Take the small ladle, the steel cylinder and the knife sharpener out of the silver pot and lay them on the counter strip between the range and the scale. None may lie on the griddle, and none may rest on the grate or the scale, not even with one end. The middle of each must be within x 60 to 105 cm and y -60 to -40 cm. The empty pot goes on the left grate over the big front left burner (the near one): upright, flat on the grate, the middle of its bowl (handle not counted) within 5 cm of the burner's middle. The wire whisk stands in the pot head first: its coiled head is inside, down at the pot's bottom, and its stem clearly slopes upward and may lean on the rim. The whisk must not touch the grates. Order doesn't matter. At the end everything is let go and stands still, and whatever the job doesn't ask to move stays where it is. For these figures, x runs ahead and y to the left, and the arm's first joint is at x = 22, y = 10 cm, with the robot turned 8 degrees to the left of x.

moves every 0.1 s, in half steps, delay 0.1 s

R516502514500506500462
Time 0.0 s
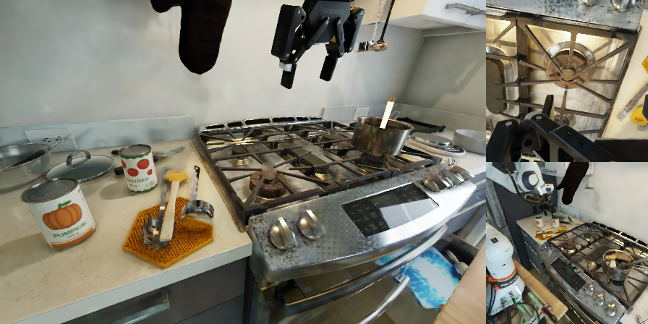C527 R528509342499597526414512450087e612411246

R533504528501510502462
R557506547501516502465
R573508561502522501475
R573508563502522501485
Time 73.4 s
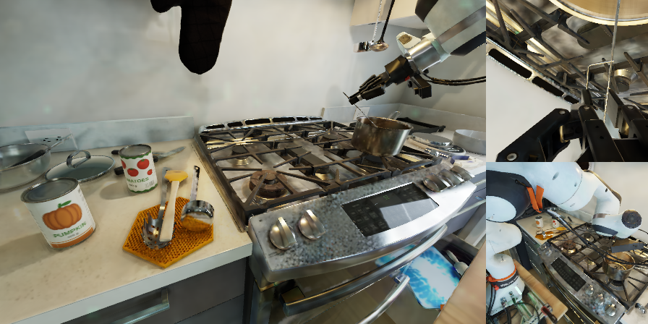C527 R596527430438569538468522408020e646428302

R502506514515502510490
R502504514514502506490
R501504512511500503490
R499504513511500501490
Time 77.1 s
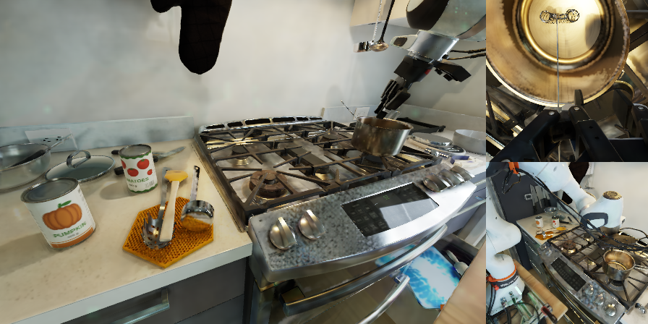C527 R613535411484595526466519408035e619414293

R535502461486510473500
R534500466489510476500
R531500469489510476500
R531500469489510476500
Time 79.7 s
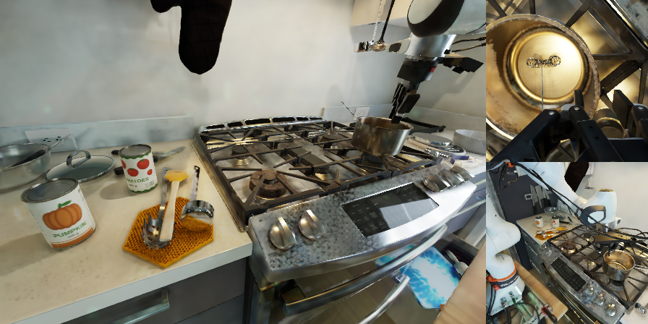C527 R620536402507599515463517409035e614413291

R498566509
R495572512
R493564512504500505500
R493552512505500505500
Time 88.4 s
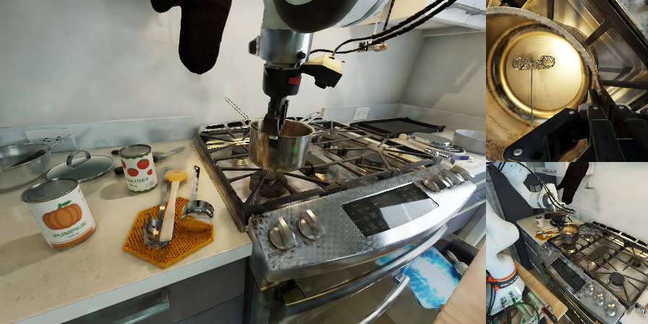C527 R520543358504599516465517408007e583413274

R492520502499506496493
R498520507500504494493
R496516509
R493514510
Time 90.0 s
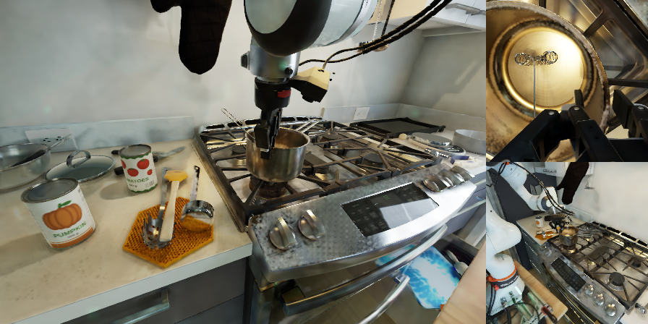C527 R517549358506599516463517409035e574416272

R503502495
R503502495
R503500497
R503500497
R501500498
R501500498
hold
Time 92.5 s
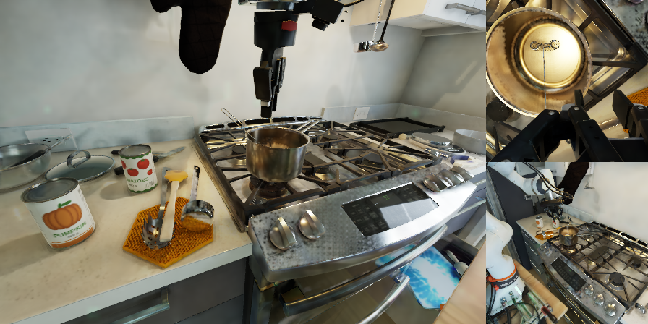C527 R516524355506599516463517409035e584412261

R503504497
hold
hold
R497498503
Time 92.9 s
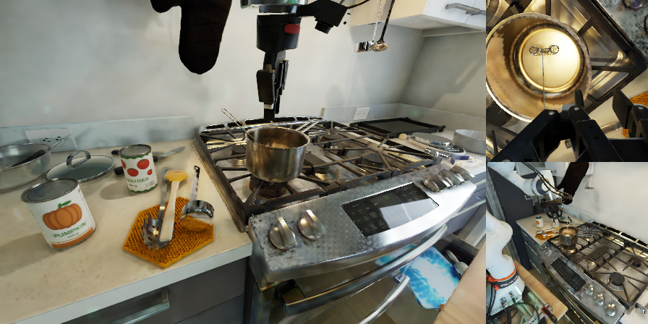C527 R517524354507599515463517408035e584412261

R497500503
hold
hold
hold
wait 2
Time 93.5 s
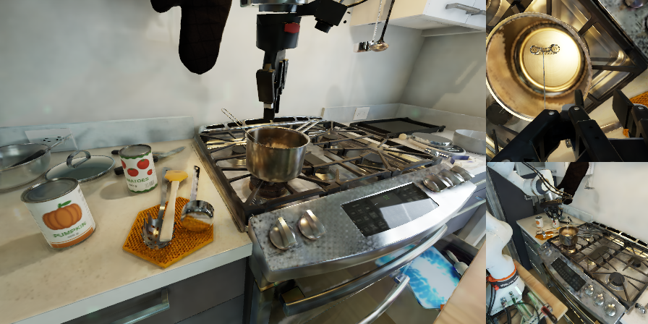C527 R517524354507599516463517409035e584412260

hold
hold
hold
hold
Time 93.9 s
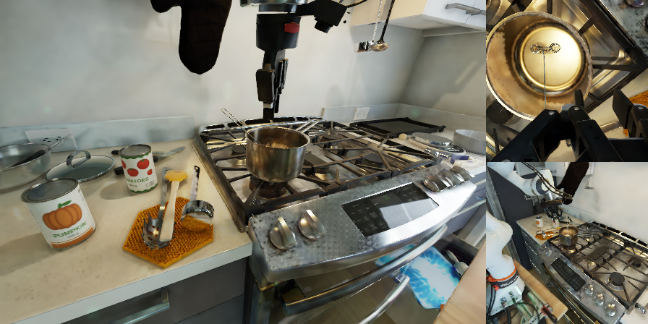C527 R517524354506598516463517409035e584412260

hold
hold
hold
hold
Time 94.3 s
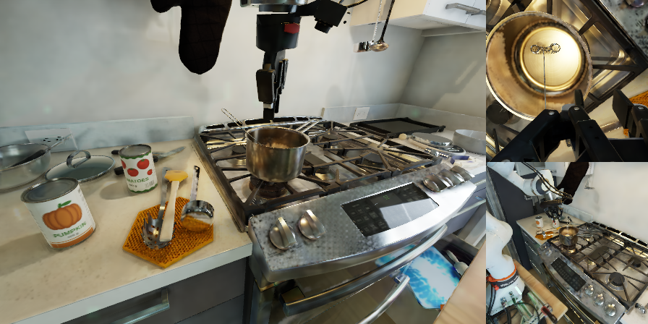C527 R517524354506599516463517409035e584412260

hold
hold
hold
hold
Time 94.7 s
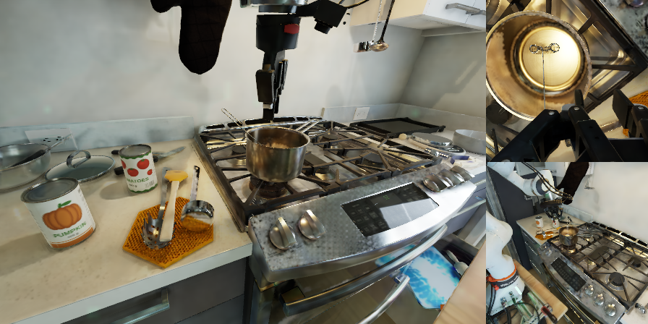C527 R516524354506599516463517408035e584412261

done
